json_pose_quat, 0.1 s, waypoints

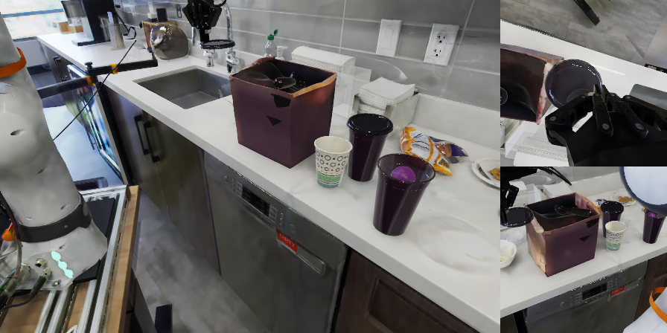R 372 420 308, 0 -2 -100, -69 73 -1, 8. Camera 300 -537 478, 16 82 -55, 97 -22 -4
{"arm": {"position": [0.372, 0.420, 0.308], "rotation": [0.006, 0.370, -0.929, 0.008], "gripper": 0.008}}

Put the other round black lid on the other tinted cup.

{"arm": {"position": [0.418, 0.300, 0.360], "rotation": [-0.003, 0.378, -0.926, -0.002], "gripper": 0.000}}
